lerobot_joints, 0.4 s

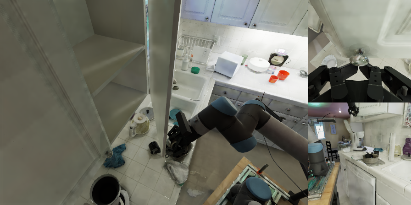R joints -172 -112 100 -106 -59 -43, 368 320 490, 31 57 -76, 86 -50 -2, 10. Camera 156 572 1096, 54 -44 -72, -63 -77 0
{"j1.pos": -171.7, "j2.pos": -111.9, "j3.pos": 100.4, "j4.pos": -105.7, "j5.pos": -58.5, "j6.pos": -43.2, "grip.pos": 12}

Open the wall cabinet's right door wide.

{"j1.pos": -172.3, "j2.pos": -112.3, "j3.pos": 98.1, "j4.pos": -104.4, "j5.pos": -58.3, "j6.pos": -43.2, "grip.pos": 66}
